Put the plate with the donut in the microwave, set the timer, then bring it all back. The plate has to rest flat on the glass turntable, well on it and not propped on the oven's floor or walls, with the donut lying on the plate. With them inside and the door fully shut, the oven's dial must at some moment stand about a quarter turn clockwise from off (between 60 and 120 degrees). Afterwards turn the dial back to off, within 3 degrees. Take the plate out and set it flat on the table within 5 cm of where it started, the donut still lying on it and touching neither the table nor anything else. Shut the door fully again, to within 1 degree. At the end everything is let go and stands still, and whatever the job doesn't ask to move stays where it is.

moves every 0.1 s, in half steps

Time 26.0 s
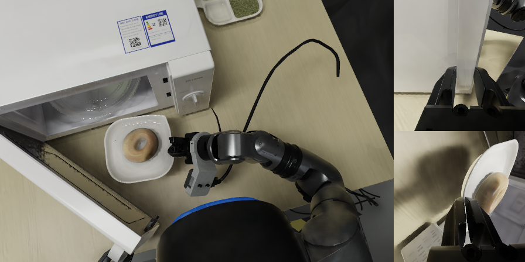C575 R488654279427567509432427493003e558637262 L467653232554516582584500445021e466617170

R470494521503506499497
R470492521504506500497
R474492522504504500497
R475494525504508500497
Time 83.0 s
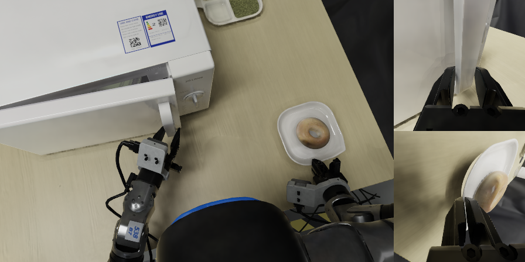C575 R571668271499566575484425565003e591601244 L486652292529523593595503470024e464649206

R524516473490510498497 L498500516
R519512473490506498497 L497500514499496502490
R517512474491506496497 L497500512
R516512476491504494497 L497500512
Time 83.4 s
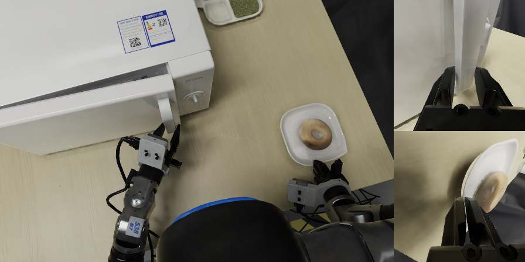C575 R572669271500566575487426566003e591601243 L486652294528523593596503471024e464650208

R516514476491504496497 L497500512
R516516476491504496497 L497500512
R516516476491504496497 L497500512
R516516476491504496497 L497500512499496502490
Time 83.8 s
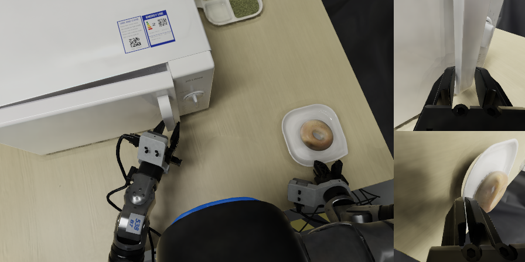C575 R573670270502566575487426566003e591603243 L486652295528523593596503471024e465650210

R516514476491504496497 L497500512
R514514475491506496497 L497500512
R514514475491506496497 L497500512
R513514477491504496497 L497500512
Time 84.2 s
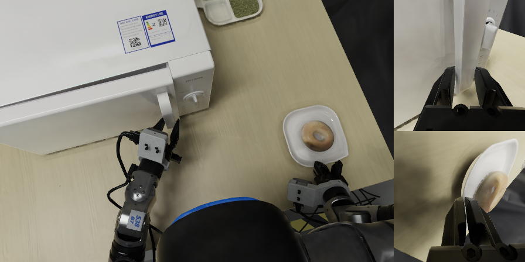C575 R573672270504566575489426566003e592604242 L486652297527523593596503472024e465650211

R515514478491504496497 L497500512
R514514475491504496497 L497500512
R514514475491504496497 L497500512497498501490
R513512477491502496497 L497500507
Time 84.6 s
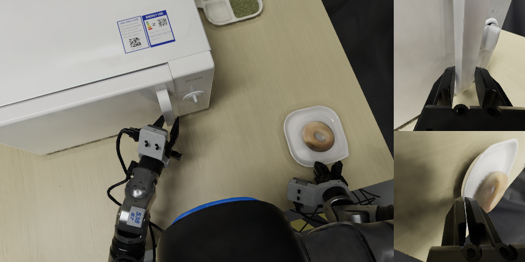C575 R574672270505567574490426567003e592604242 L486652298526524593596503472024e465650213

R511510477491502496497 L498500506
R511508477493502497497
R509508476493502497497
R509508476493500497497
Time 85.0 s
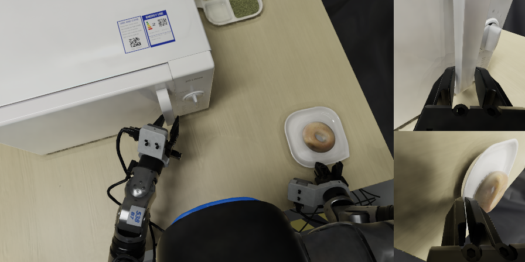C575 R574673269505567574490427567003e592605242 L485652298526524593596503472024e465651213

R508506480493500497497
R508504486
R505502493
R501502496
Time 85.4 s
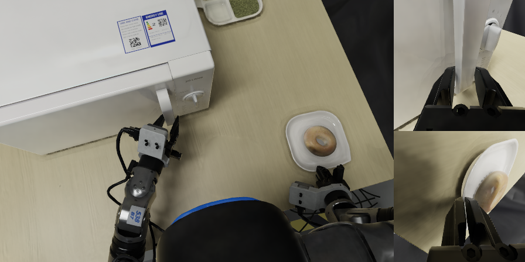C575 R575673268506569572489429569003e592604242 L485652298526524593596503472024e465651213

hold
hold
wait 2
R500500500500500500514 L497500503500498500520
R500500500500500500508 L497500503500498500520
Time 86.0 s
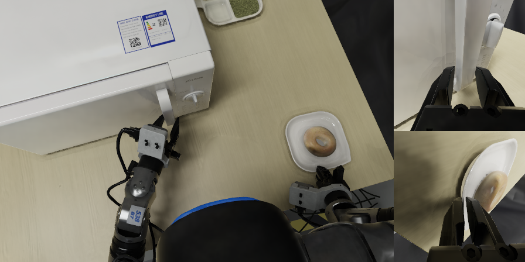C575 R575673267506569572489429569009e592604242 L485655298525529592596502473033e465651213

L499494504502498501515
L506466511513502499500
L506472507512502498500
L505482504507502498500
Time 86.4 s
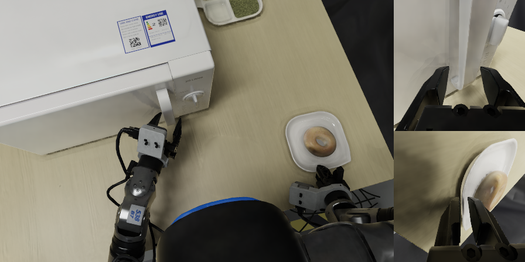C575 R575673267506569572489429569011e592604242 L484654298525527593596503474042e465651213

L504490501
R500494496 L502496501
R499488491
R497482486 L501498496
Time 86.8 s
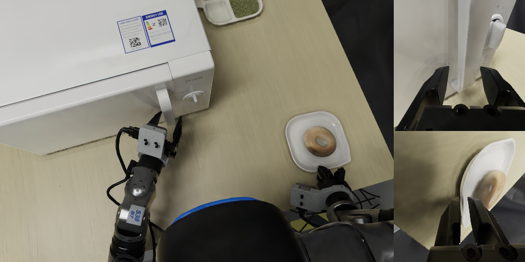C575 R575672267506569572488429569011e592603242 L485653299525526593596503473042e465650213

R495480485 L498498493
R497482486 L497494486
R495486490 L493492480
R497490492 L491490479
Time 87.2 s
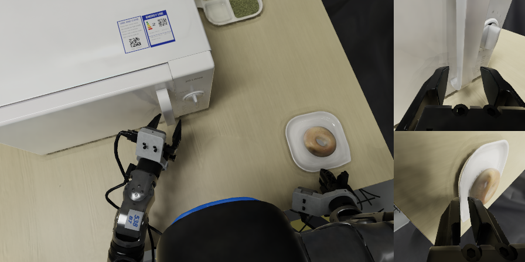C575 R575669265506569572488429569011e592600242 L484651296525525594596503473042e464650212

R497492492 L492490482
R498494493 L494492483
R498494493 L494494483
R500496496 L494498489
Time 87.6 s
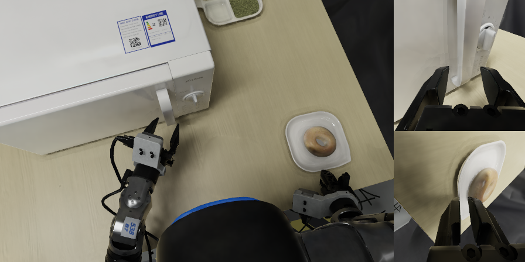C575 R575668264506569572488428569011e591598242 L484649294525525594596503473042e464650209

R500476496 L491486475
R499456497 L484474457
R495466496 L489478463
R491488496498504506500 L494490483
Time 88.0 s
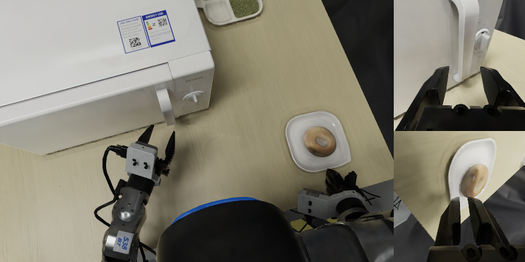C575 R575662264506569572487429569011e590593245 L482645288525524594596503473042e463649206

R495500496499504504500 L497502497
L497506497
L497508497
L499506497
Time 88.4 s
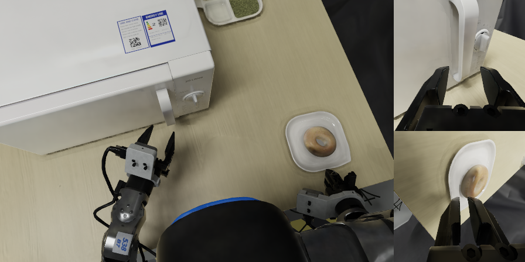C575 R575662264506569572488429569011e590593245 L482645288525525594596503473042e463649206

L498506499
L498504499
hold
hold
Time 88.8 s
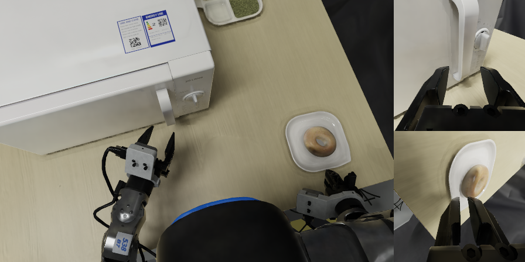C575 R575662263506569572489429569011e590593245 L482645288525525593596503473042e463649206

hold
hold
hold
hold
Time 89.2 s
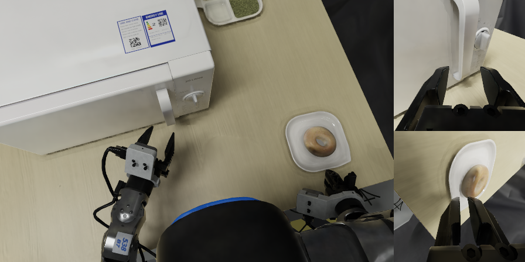C575 R575662263506569572489429569011e590593245 L482645288525525593596503473042e463649206

hold
hold
hold
hold
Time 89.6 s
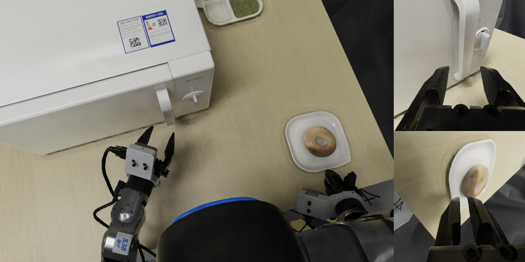C575 R575662263506569572489429569011e590593245 L482645288525525593596503473042e463649206

done
